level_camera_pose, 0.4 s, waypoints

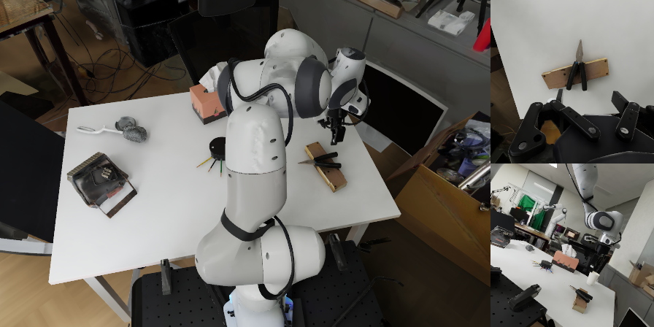R 296 960 869, 0 100 2, -13 -2 99, 88. Camera 1146, 0 79 61, 100 0 0
R574740467500600502487498599088

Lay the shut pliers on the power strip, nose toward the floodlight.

R574740466500600500488500599089
